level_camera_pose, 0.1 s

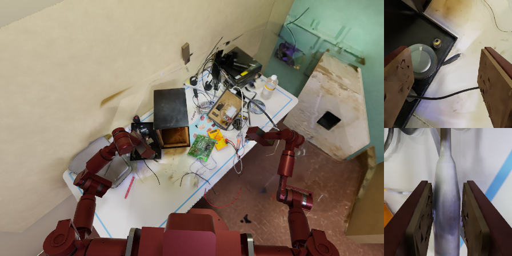R 338 1140 558, -41 84 35, 80 52 -31, 15. L -228 1053 442, 29 95 13, 61 -8 -78, 38. Camera 1198, 0 88 48, 100 0 0
R584785389459584535580552469015 L443763360529595513561492422038

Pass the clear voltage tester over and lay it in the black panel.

R585775384448578535572562469000 L450761358541591511570477432036
